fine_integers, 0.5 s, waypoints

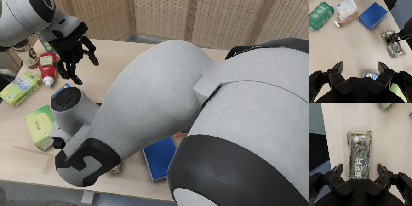R 258 224 59, -1 0 -100, 100 -2 -1, 85. L 477 278 210, -14 -40 -90, -94 34 0, 85. Camera -3 -4 812, 54 7 -84, 12 -99 0
25757,22413,5946,-22419,-21904,5,8490,47659,27766,21020,15819,-22614,3557,8457

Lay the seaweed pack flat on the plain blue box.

25654,22830,1870,-22808,-21633,30,4500,47661,27740,21020,15806,-22622,3548,8500
